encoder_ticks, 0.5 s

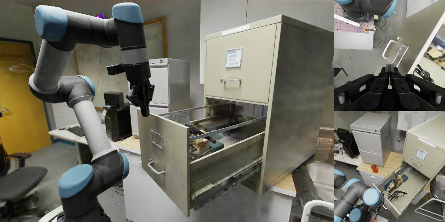R joints -277 -124 96 -60 -80 -192, 150 -223 459, 18 1 -98, 98 9 18, 1. Camera -249 -574 580, 81 54 -23, 54 -84 -4
-1099,641,3138,1361,1136,-138,1

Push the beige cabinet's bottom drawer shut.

-1382,747,3201,1528,1323,-280,0
